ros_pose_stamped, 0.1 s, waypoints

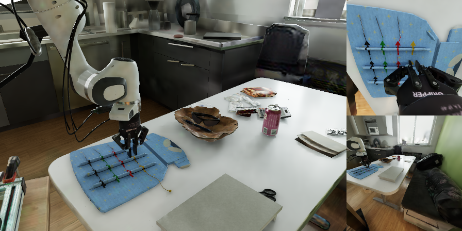R 427 307 25, 1 0 -100, 98 22 0, 20. Camera 277 -510 572, 32 84 -44, 93 -36 0
pose: {position: {x: 0.4270, y: 0.3071, z: 0.0250}, orientation: {x: 0.626, y: 0.780, z: 0.001, w: 0.003}}
gripper: {position: 0.0202}

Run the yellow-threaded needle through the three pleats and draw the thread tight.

pose: {position: {x: 0.4241, y: 0.3059, z: 0.0267}, orientation: {x: 0.627, y: 0.779, z: -0.001, w: -0.001}}
gripper: {position: 0.0201}
